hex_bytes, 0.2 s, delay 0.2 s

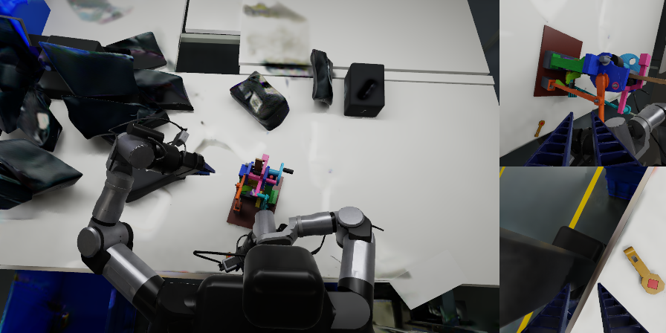R -19 1240 64, -36 81 -45, -44 28 85, 35. L -115 970 373, 66 74 11, 74 -67 3, 25. Camera 1298, 2 93 38, 100 -2 0

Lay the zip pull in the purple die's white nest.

80A90B7E57EF70C5E2A608377DE7E0800800800C0C
